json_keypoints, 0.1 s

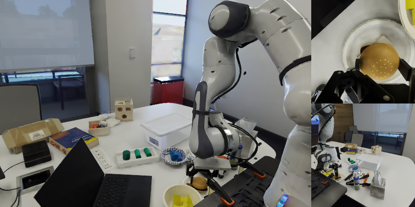R 324 -8 44, 1 2 -100, 63 77 2, 72. Camera -87 588 664, 73 -59 -34, -61 -79 3
{"arm": {"points": [323.5, -10.4, 163.8, 295.1, -43.8, 43.0, 353.2, 27.1, 44.6]}}

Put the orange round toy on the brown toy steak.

{"arm": {"points": [325.1, -11.9, 155.6, 309.0, -30.2, 35.2, 342.1, 10.2, 36.0]}}
